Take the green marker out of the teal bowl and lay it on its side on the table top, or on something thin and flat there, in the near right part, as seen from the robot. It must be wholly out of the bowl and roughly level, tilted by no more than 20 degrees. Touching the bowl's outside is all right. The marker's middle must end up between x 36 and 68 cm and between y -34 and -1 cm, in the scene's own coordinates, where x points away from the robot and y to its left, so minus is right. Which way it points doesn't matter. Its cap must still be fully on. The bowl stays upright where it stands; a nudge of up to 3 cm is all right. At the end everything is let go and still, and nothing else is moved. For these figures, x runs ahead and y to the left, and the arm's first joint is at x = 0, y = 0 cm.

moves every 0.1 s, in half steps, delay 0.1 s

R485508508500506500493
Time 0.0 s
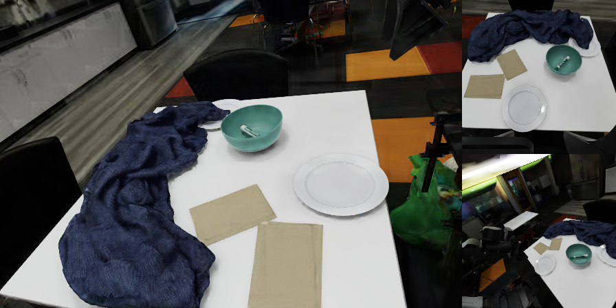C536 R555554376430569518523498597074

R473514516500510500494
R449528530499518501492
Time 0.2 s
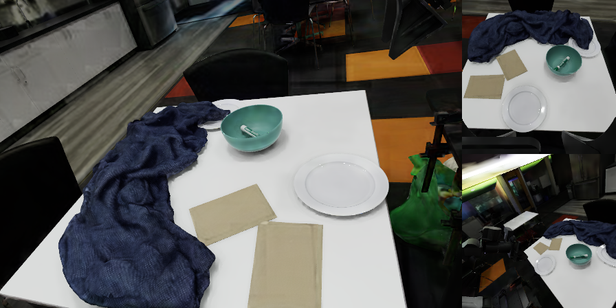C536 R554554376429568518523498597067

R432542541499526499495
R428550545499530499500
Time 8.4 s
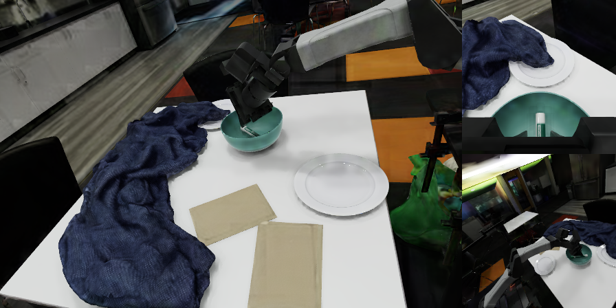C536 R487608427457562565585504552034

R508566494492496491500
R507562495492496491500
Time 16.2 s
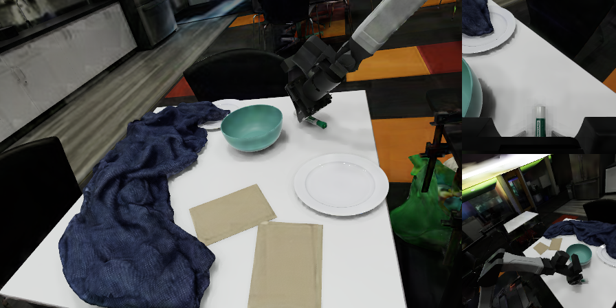C536 R527618438462568563585498553038

R500502497
hold
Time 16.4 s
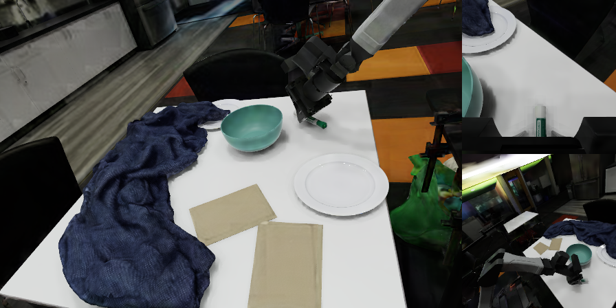C536 R527618438462568563585498553037

hold
R501484499
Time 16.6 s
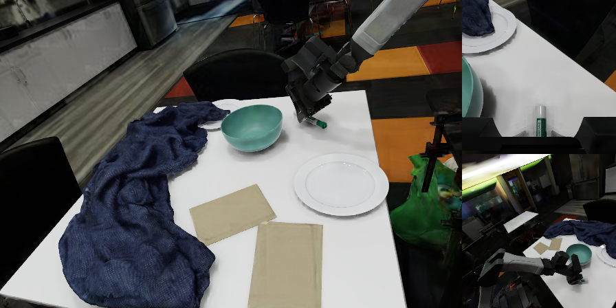C536 R527618438462568563584498553037

R503466500
R507428495
R512392492
R520358486
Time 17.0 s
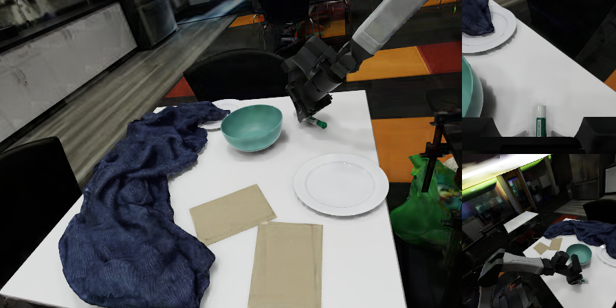C536 R528618437462569562584498554037

R520328483
R512354489505500507500
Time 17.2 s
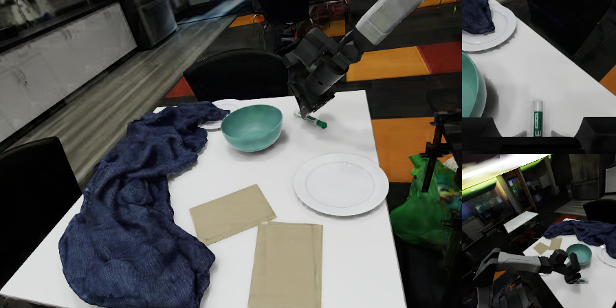C536 R530612435463570561584497554037

R512380489503500505500
R515410486
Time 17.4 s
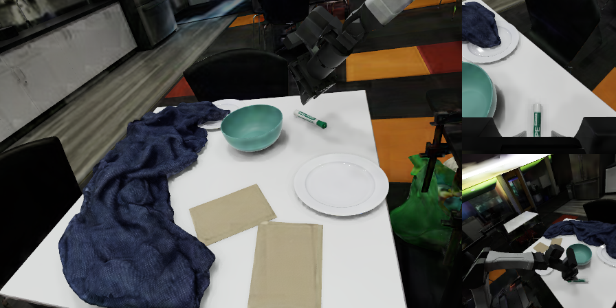C536 R530602435462568562584498554037

R515436486
R509440490
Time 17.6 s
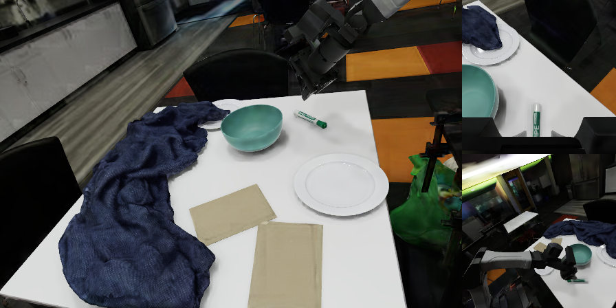C536 R532600434462569562584498554037

R502438494
R500438497505500507500
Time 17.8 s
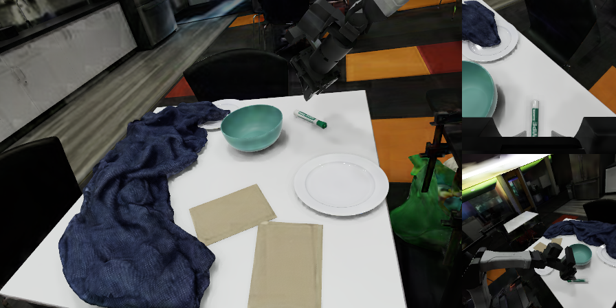C536 R533600434464570561584497554037

R497436497505500507500
R496436499505500507500
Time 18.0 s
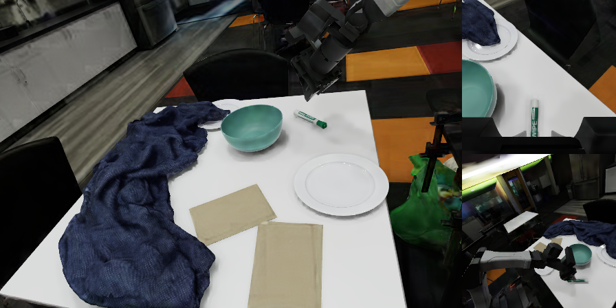C536 R533600434464571561584497554037

R494442500505500507500
R493456502505500507500
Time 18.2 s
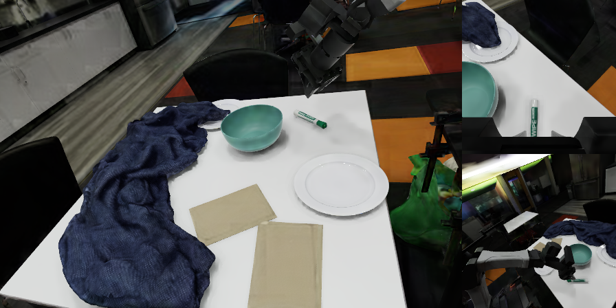C536 R533596433463570561584497554037

R494478500
hold
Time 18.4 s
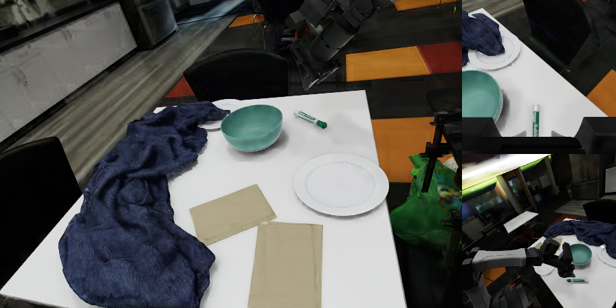C536 R532592434461568563584499554037

R501510499
R501510501
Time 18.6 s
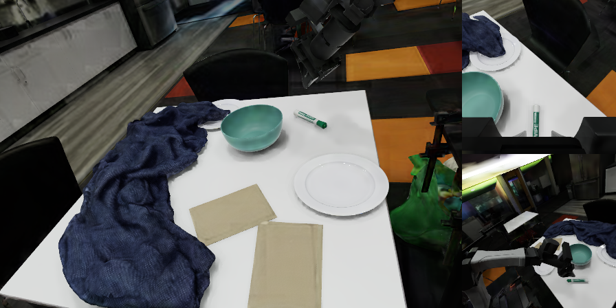C536 R533591434461568563584499554037

R500508503
R499508501
